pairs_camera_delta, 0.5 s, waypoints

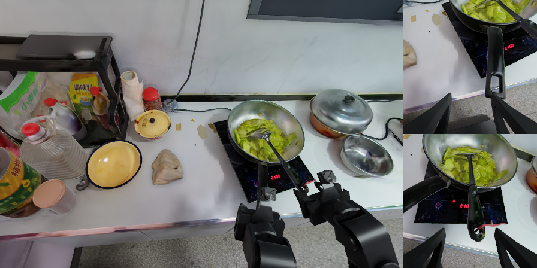R 304 159 544, -12 -25 96, 95 -32 4, 63. L 135 203 509, 5 -16 99, 99 17 -3, 50. Camera 736, 8 -56 -82

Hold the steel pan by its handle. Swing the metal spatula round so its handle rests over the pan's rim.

R: position x=+7 y=-5 z=+3 rotation rx=-2.5 ry=+1.4 rz=-2.9 grip=+1 | L: position x=+29 y=-10 z=+2 rotation rx=-2.7 ry=+1.6 rz=+3.9 grip=+9
